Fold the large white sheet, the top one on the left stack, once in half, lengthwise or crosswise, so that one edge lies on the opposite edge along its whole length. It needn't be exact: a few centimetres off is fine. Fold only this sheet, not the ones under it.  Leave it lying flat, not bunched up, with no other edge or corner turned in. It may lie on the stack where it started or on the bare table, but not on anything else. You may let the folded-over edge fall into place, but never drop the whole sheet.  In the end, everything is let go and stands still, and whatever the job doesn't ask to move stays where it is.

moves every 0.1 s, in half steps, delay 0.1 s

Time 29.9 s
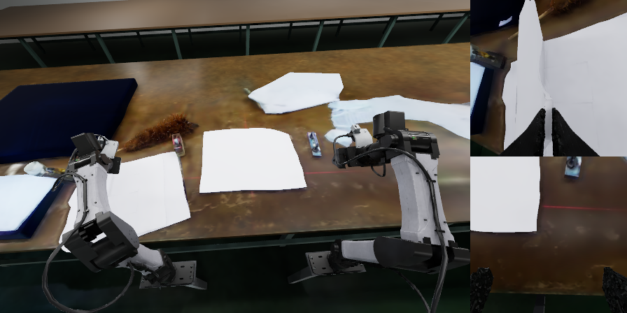C551 R601638356494589546600504506094 L368652364453573551588545517008

L577536514513480517493
L571542514515480515493
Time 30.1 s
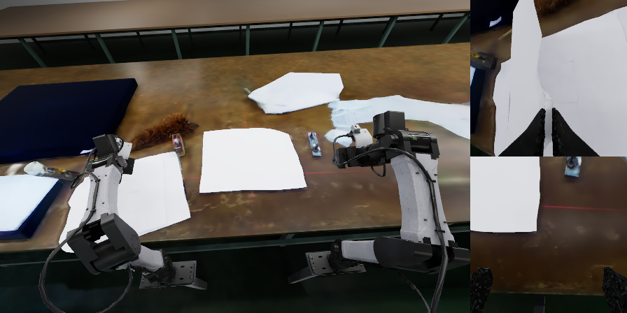C551 R601638356494589546600504506094 L378658366453573550587546516008

L565544515517480515493
L559550515517480515493
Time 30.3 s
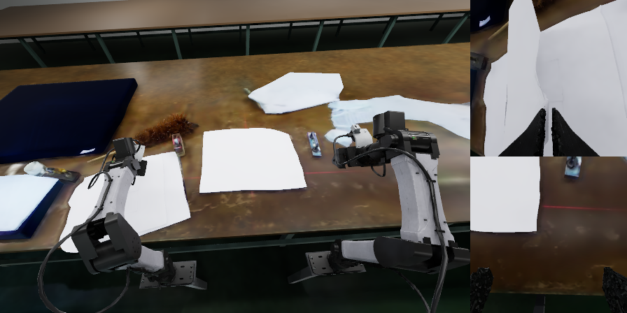C551 R601638356494589546600504506094 L386665368452573549587548515008

L557556515517480515493
L551568516517480513493
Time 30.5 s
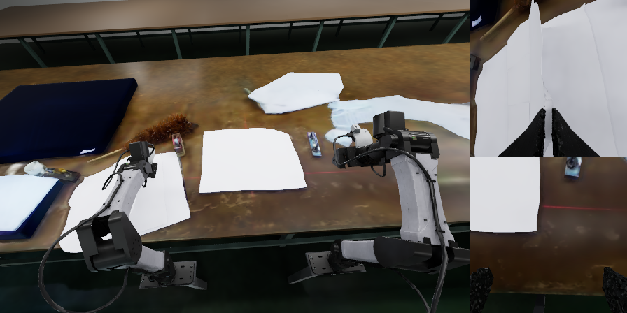C551 R601638356494589546600504506094 L393671370450571549586549515008

L547584518515480511493
L543594518513480509493
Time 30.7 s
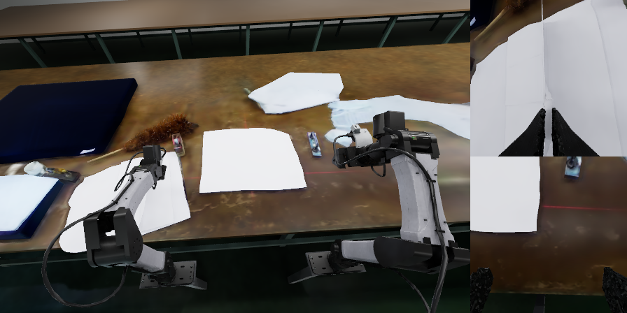C551 R601638356494589546600504506094 L400678372449570550585551516008

L539596517515482509493
L531586515515482509493
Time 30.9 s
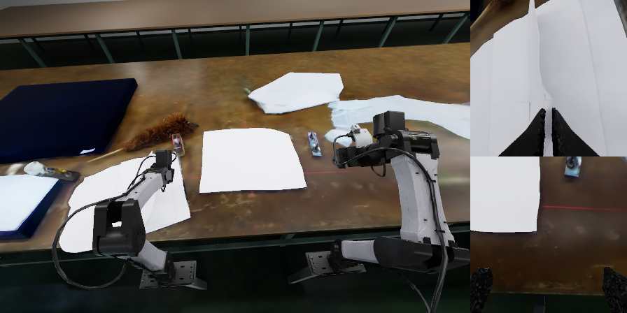C551 R601638356494589546600504506094 L405687373448570549584551516008

L525578510515482507493
L515556509517484507493
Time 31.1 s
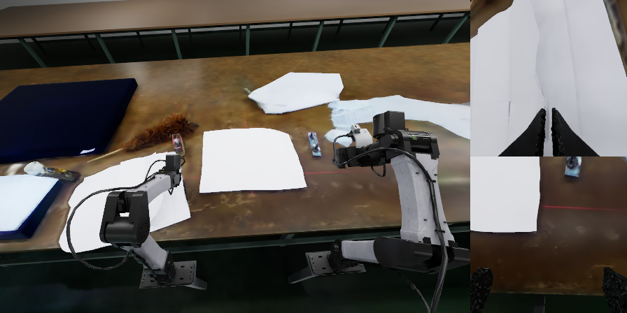C551 R601638356494589546600504506094 L409697375447570548584552516008

L509544507517486507493
L502526502515486507493
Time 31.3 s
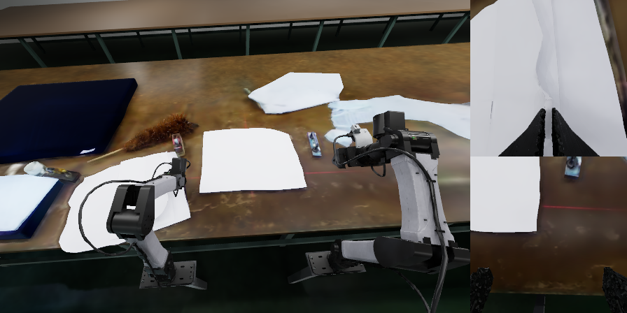C551 R601638356494589546600504506094 L412703376447570548584552518008

L498514500513488507493
L492500497511488507493
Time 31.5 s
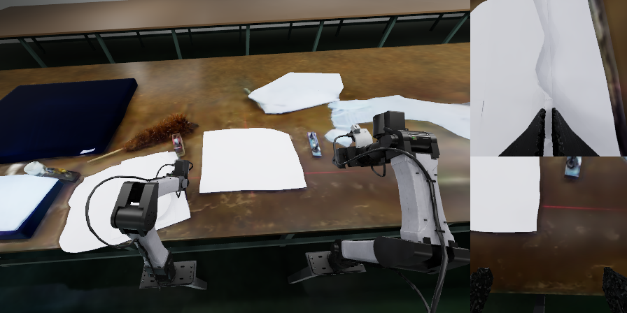C551 R601638356494589546600504506094 L413706377446569549584551520008

L489496493509490507493
L487496489507490507493
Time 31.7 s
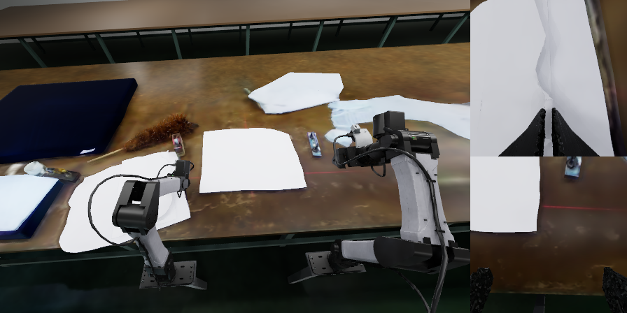C551 R601638356494589546600504506094 L414706377446568550584551521008

L487496487505490508493
L487498485503490508493
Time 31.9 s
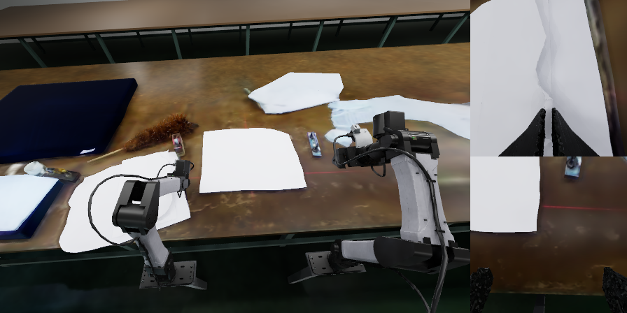C551 R601638356494589546600504506094 L414706378446567550584550522008

L487498485503490508493
L487498485503492506493
